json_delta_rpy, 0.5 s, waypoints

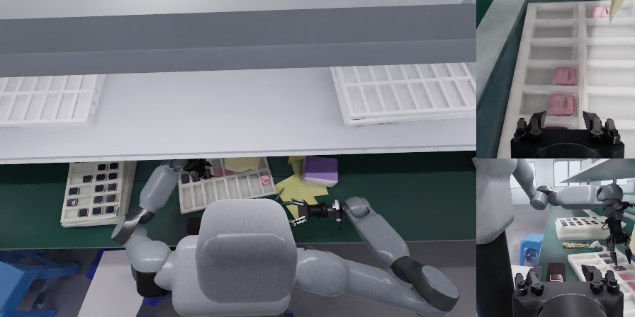R 210 -193 250, 1 97 -26, 100 0 0, 66. L 475 119 70, 12 -47 -88, -97 -22 -1, 61. Camera 6 -33 1343, 39 1 -92, -2 -100 -2

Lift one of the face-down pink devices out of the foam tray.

{"right": {"position": {"x": 0.0, "y": 0.7, "z": 0.1}}, "left": {"position": {"x": 6.7, "y": -8.0, "z": -10.9}, "rotation": {"roll": 0.7, "pitch": 0.8, "yaw": -2.0}, "grip": 0.67}}
